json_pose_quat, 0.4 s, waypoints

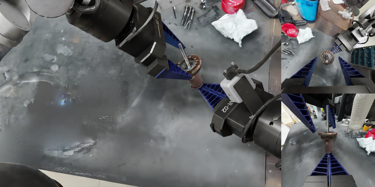R 347 -133 43, 54 77 -35, 78 -61 -15, 5. L 377 -105 117, -15 -65 -75, -90 -22 37, 77. Camera 142 -181 717, 27 24 -93, 6 -97 -23
{"right": {"position": [0.347, -0.133, 0.043], "rotation": [0.302, -0.758, -0.320, -0.482], "gripper": 0.005}, "left": {"position": [0.377, -0.105, 0.117], "rotation": [0.331, 0.770, -0.530, 0.129], "gripper": 0.077}}

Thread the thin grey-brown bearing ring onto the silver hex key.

{"right": {"position": [0.346, -0.133, 0.043], "gripper": 0.000}, "left": {"position": [0.355, -0.026, 0.119], "rotation": [0.312, 0.766, -0.538, 0.161], "gripper": 0.078}}
